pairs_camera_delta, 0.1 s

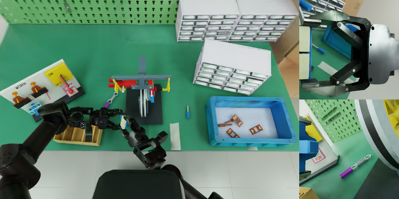R -115 110 867, -63 -55 55, -24 81 53, 70. L -122 95 888, 96 10 27, -23 81 53, 70. Camera 990, 0 -43 -90

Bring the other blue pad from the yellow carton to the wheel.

R: position x=+0 y=+0 z=+0 grip=-40 | L: position x=+0 y=+0 z=+0 rotation rx=+0.0 ry=+0.1 rz=-0.1 grip=-35
